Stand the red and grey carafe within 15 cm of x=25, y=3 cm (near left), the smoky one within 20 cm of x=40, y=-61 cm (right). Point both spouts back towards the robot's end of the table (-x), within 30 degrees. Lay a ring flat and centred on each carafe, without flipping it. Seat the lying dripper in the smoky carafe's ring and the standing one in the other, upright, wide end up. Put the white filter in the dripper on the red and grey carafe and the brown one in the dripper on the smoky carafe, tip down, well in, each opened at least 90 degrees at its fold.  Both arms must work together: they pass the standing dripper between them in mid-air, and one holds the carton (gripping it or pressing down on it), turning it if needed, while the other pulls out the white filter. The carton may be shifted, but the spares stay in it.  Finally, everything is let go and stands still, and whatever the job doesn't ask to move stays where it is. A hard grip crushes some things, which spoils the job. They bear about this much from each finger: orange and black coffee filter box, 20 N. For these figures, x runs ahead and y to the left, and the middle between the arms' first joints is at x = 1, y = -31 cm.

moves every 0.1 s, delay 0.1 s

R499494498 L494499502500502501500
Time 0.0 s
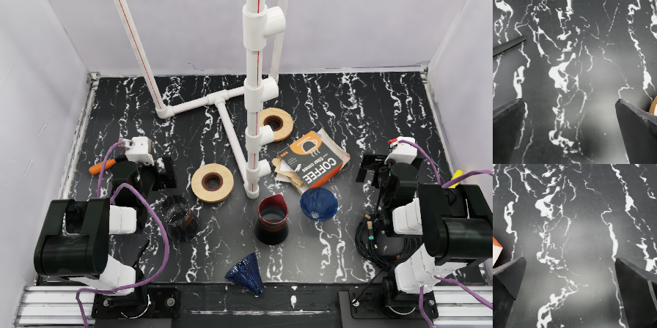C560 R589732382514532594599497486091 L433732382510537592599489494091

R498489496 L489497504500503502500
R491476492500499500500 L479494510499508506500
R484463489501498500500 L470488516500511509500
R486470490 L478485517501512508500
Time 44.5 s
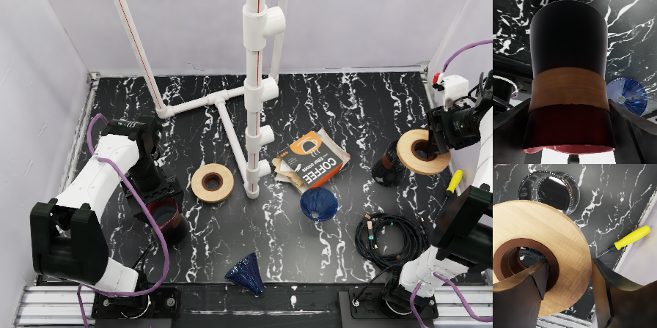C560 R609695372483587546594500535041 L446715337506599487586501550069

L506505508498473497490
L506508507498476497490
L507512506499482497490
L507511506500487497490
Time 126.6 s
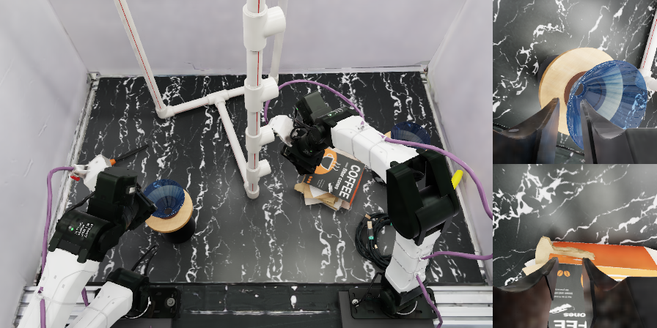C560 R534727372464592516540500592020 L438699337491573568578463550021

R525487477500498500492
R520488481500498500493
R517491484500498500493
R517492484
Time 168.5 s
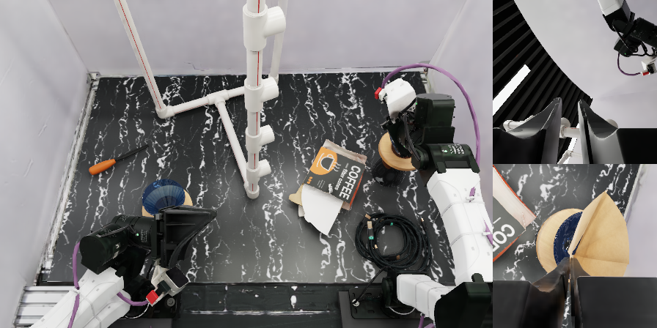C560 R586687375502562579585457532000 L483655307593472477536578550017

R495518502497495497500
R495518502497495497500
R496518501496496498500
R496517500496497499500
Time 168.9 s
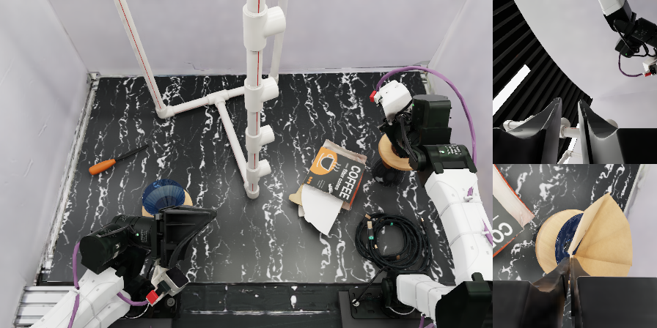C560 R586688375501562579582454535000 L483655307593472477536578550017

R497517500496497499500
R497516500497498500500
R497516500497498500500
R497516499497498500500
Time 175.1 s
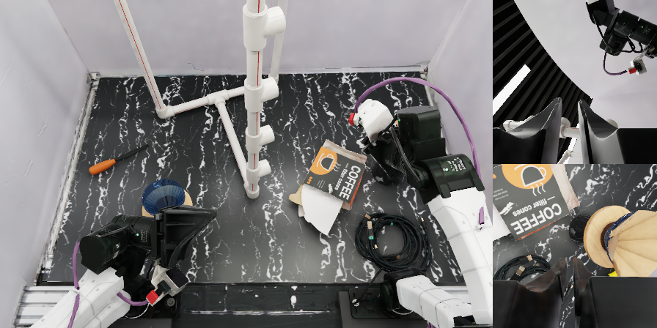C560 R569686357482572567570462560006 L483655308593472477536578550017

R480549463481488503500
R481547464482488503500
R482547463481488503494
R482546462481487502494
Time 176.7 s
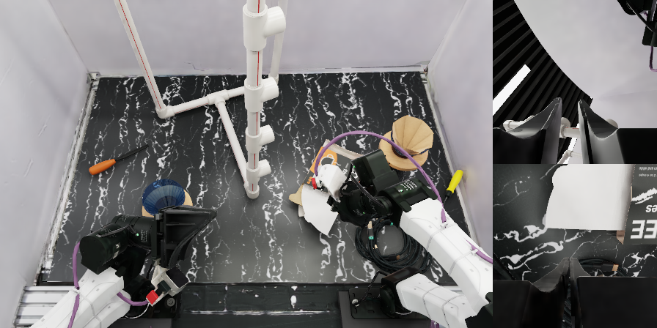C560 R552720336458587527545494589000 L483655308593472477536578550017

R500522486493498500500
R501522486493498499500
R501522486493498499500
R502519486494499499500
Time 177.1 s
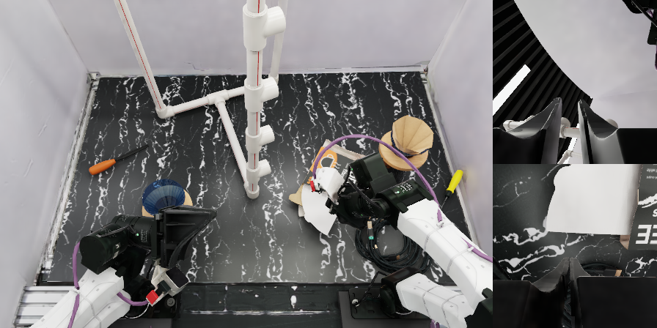C560 R552723336458587526544495590000 L483655308593472477536578550017

R502517486494499499500
R502514486494499499500
R502512487494499499500
R503513486494499499500
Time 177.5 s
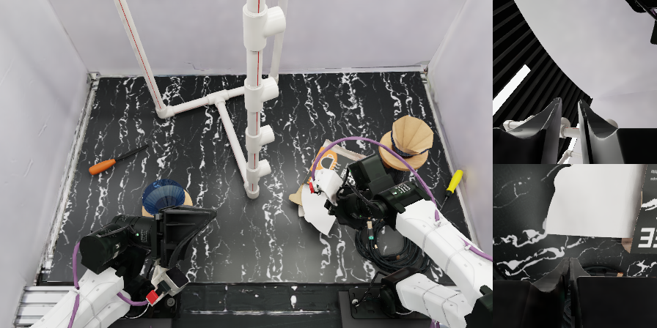C560 R552724336458587526544495590000 L483655308593472477536578550017

R503513486494499499500
R503511487494499499500
R502507490496500500500
R501503494497500500500
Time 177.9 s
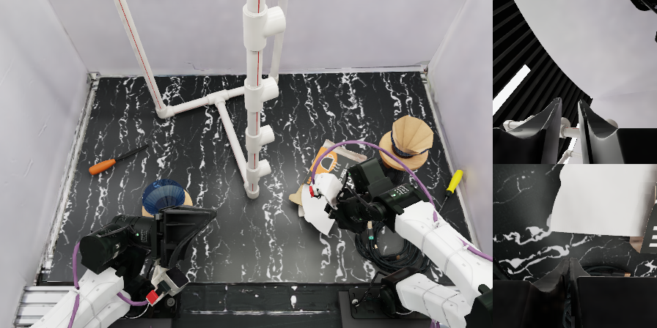C560 R552726334458588523543497590000 L483655308593472477536578550017

R501502495
R501501496
R501500497
R501500498
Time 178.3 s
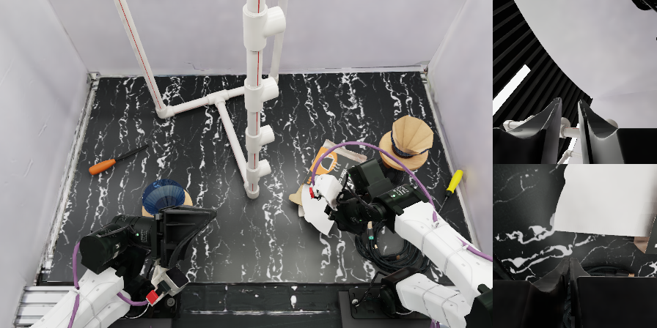C560 R552727333458588521543499590000 L483655308593472477536578550017

hold
hold
hold
hold
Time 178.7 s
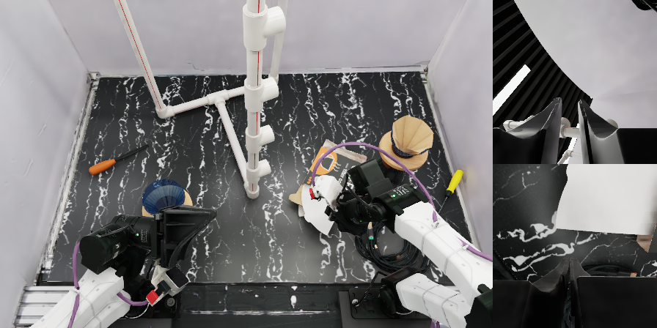C560 R552727332458589520543499590000 L483655308593472477536578550017

hold
R500502501
R500505501
R499512502
R499519502
R497524504
R495524506
R491519510504500502500
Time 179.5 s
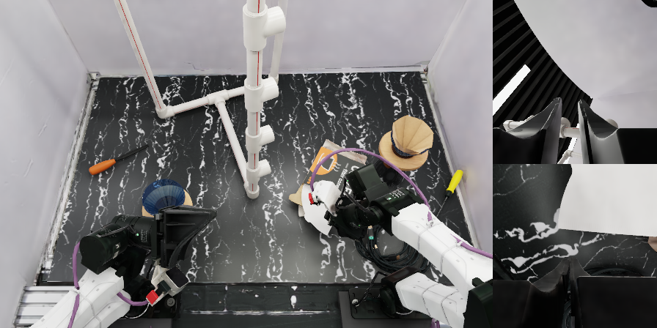C560 R553734330460590517542502591000 L483655308593472477536578550017

R489514513505501502500
R486508515505501502500
R485504516505502501500
R485502516504502501500
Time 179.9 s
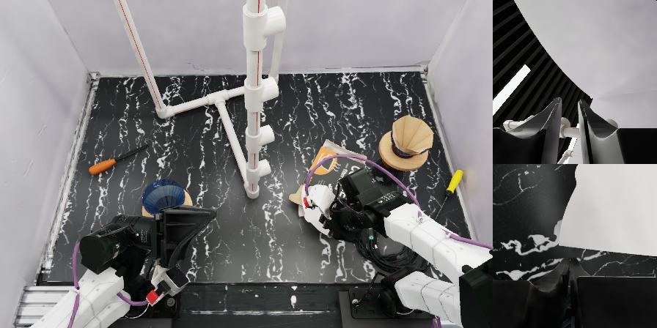C560 R550738331458589516541502591000 L483655308593472477536578550017

R486499517504503501500
R485497519505503501500
R484494522506503501500
R483491525507503501500
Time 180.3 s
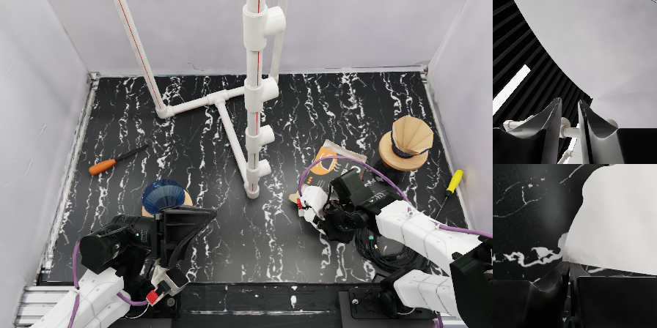C560 R547740331459590514541504591000 L483655308593472477536578550017

R483490527507503502500
R484490528507503502500
R484491527507503502500
R485491527506503501500
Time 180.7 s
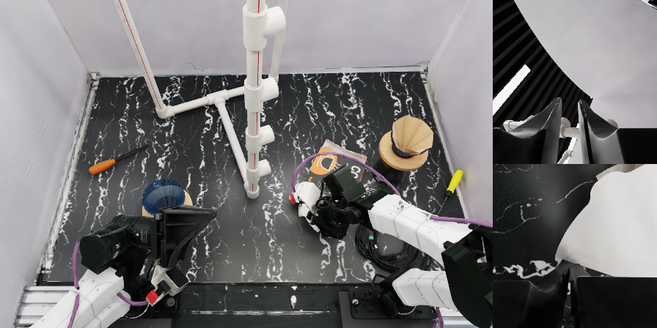C560 R544740334459590515541504591000 L483655308593472477536578550017

R487491526506503501500
R490491524506503501500
R492491524507502502500
R494491523506502502500
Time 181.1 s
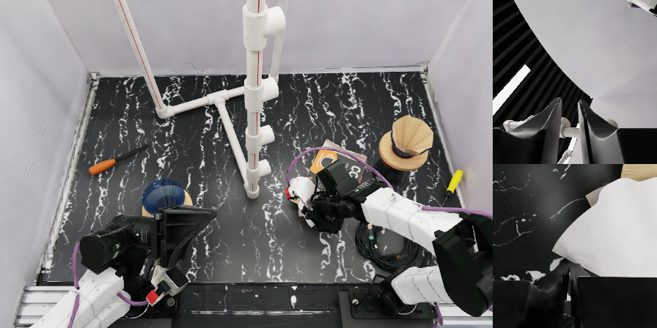C560 R541739337459590515541504591000 L483655308593472477536578550017

R494491524506502502500
R494491524506502502500
R495492523506502502500
R495492521506501502500
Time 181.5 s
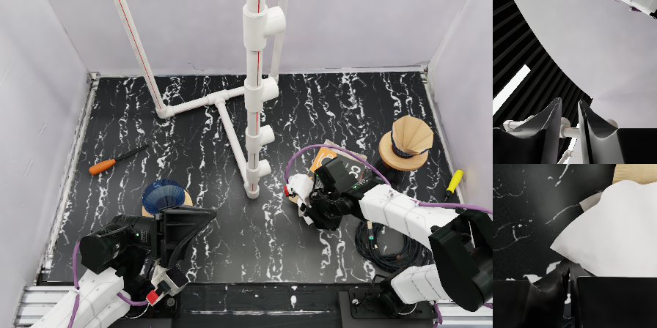C560 R541739339459590515542504591000 L483655308593472477536578550017

R495492519506501502500
R495491518506501502500
R496491517506501502500
R496492517506501502500
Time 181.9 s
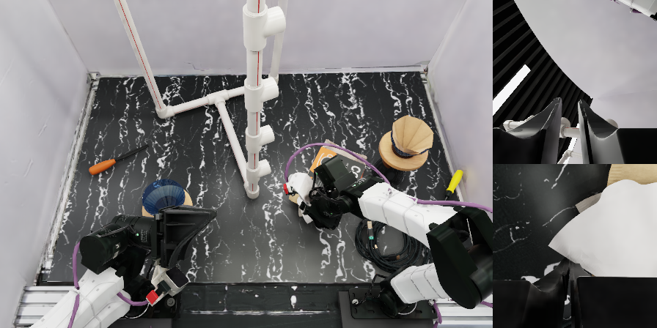C560 R540739340459590515542504591000 L483655308593472477536578550017

R496492517506501502500
R496493515506500501500
R498495511505500501500
R500498506
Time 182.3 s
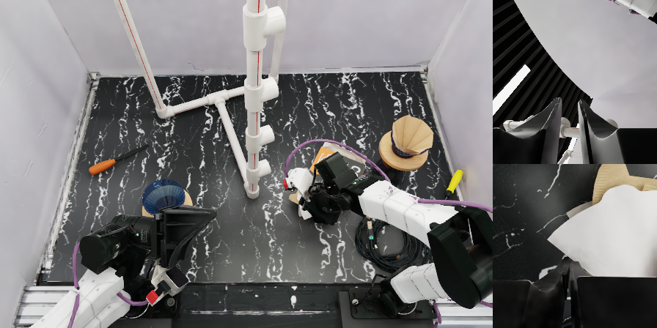C560 R539737344458588520543501590000 L483655308593472477536578550017

R502500502
R502501500
R501501499
R501501498
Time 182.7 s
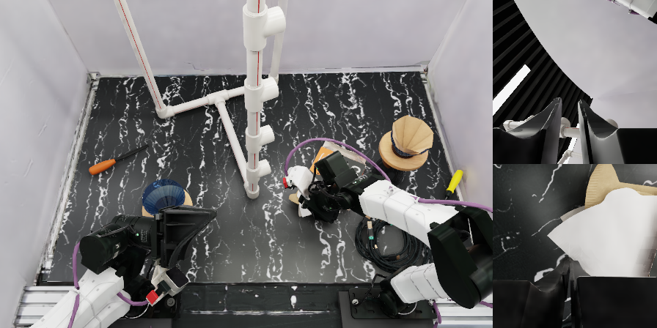C560 R539737345458588521543499590000 L483655308593472477536578550017

R501501498
R501501498
R501501498
R501501498
R501501498
R500501498
R501501498
R501501498
R501501498
R501501498
R501501498
R500501498
R502501498
R504500499
R507500501
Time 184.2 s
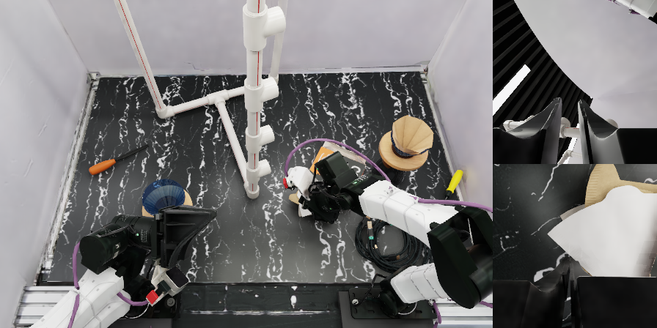C560 R540738344458588521543499590000 L483655308593472477536578550017

R510499504499500500500
R509499506
R507499507
R505500508
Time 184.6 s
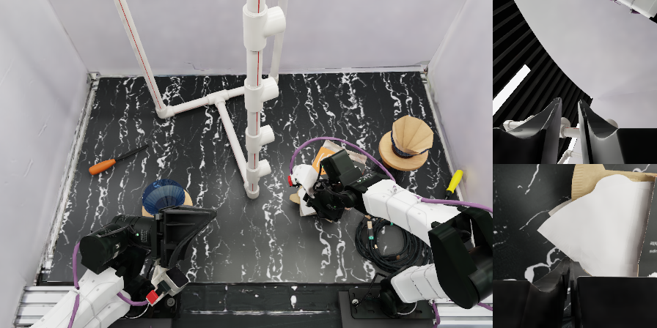C560 R543738346459588523544498590000 L483655308593472477536578550017

R504499510498498500500
R503499512498498500500
R501496514
R500496515
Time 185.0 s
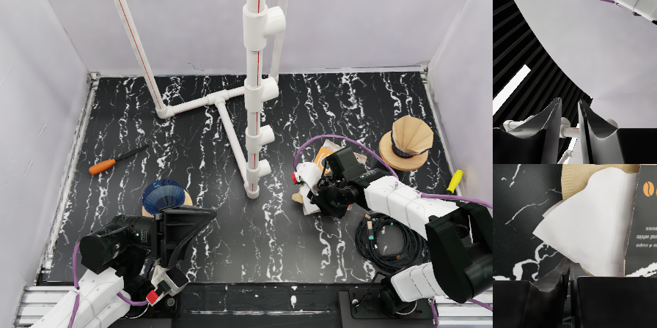C560 R546738349460589522544498590000 L483655308593472477536578550017

R501496515499498501500
R500496513498498501500
R500497510498498501500
R498497507498498502500
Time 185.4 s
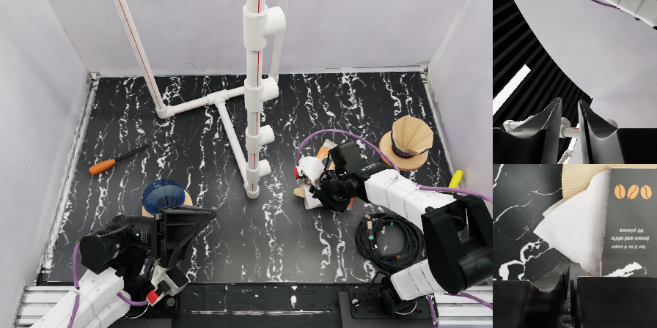C560 R547738352460589522544497590000 L483655308593472477536578550017

R497497504498498502500
R497496500498498501500
R497495498
R498489495
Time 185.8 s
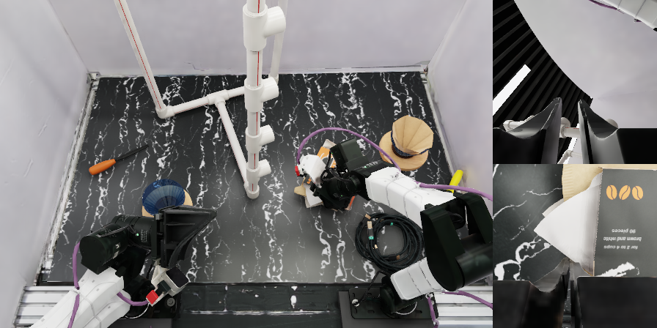C560 R548738353460589522544498590000 L483655308593472477536578550017

R499482493
R499471496
R499461501
R499462511498499498500
